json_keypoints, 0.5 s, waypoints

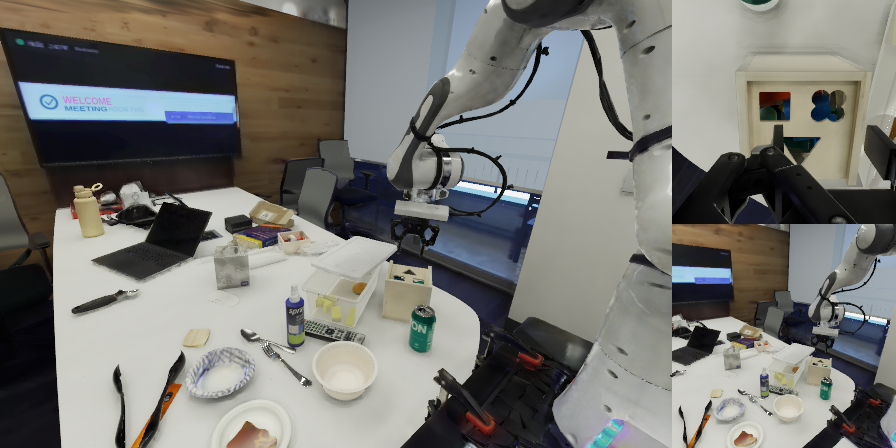R 510 -207 229, 3 1 -100, 83 56 3, 62. Camera 43 505 609, 71 -62 -34, -65 -76 3
{"arm": {"points": [506.9, -207.6, 349.4, 476.4, -229.4, 228.2, 544.3, -183.7, 230.6]}}

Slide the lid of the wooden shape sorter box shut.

{"arm": {"points": [497.4, -201.3, 361.2, 451.7, -231.0, 241.4, 542.2, -171.8, 241.0]}}
